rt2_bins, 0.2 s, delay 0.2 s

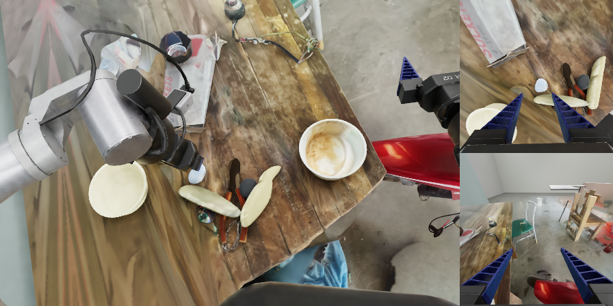R 542 -230 191, 96 12 -27, 13 -99 1, 103. L 396 236 76, 20 -6 -98, -35 -94 -1, 63. Camera 144 -2 714, 38 20 -90, 8 -98 -18

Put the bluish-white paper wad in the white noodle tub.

0 128 128 128 128 128 128 0 125 127 128 128 129 126 101
